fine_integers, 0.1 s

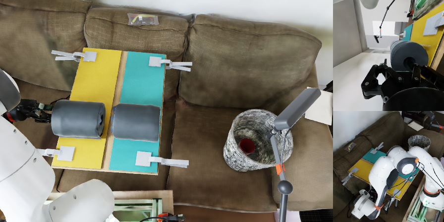R 357 146 632, -6 -100 3, -2 -3 -100, 74. Camera 3 -204 1413, 43 -6 -90, -1 -100 6
35740,14556,63219,-430,-21443,22139,7439

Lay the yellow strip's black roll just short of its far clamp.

35686,12153,63339,-381,-22025,22034,7438
